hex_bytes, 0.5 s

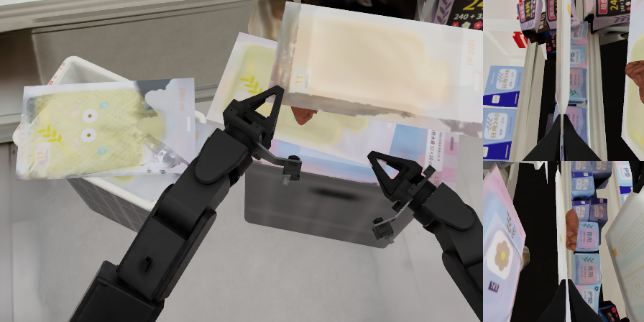R 229 956 382, -73 -2 68, 1 -100 -2, 1. L 54 816 433, 59 -3 81, 4 100 1, 1. Camera 1542, 0 93 37, 100 0 0

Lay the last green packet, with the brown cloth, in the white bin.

A2E8089BC7F67A9800FFF800800800800800800FFF
